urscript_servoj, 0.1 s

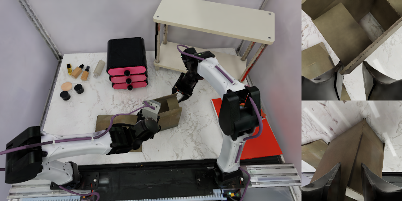R joints 16 112 95 -67 -14 47, 339 -137 125, 4 28 -96, -49 -83 -26, 31. L joints -69 87 51 -6 -36 -26, 217 -20 126, 76 -35 -54, -43 -90 -2, 29. Camera -101 -35 858, 51 2 -86, 0 -100 -2
servoj([0.2767, 1.9544, 1.6584, -1.1678, -0.2439, 0.8171]) # right
rq_move(164) # right
servoj([-1.2122, 1.5130, 0.8855, -0.1040, -0.6339, -0.4602]) # left
rq_move(168) # left

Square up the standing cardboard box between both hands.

servoj([0.2791, 1.9658, 1.6706, -1.1844, -0.2445, 0.8151]) # right
rq_move(166) # right
servoj([-1.2169, 1.5145, 0.8933, -0.1068, -0.6336, -0.4697]) # left
rq_move(170) # left
